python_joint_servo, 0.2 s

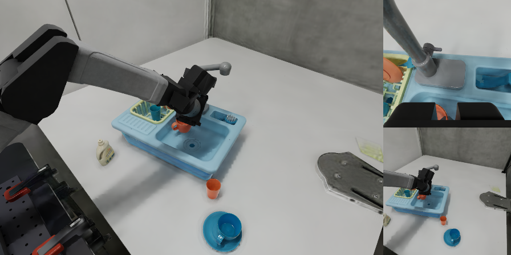R joints -9 147 110 -12 -28 -18, 595 -23 98, 64 37 -67, 39 -91 -14, 2. Camera 214 -394 568, 53 51 -68, 70 -72 0
arm.servo_j([-0.152, 2.567, 1.921, -0.213, -0.486, -0.306])
arm.gripper.move(0.002)

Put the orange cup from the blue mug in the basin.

arm.servo_j([-0.150, 2.593, 1.938, -0.185, -0.489, -0.315])
arm.gripper.move(0.000)
